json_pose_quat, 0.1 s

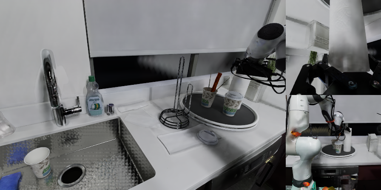R 660 -314 270, 51 -64 -57, 78 62 0, 88. Camera 131 538 441, 85 -34 -41, -36 -93 4
{"arm": {"position": [0.660, -0.314, 0.270], "rotation": [0.418, 0.386, 0.798, -0.200], "gripper": 0.088}}

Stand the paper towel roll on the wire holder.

{"arm": {"position": [0.673, -0.319, 0.268], "rotation": [0.417, 0.383, 0.800, -0.200]}}
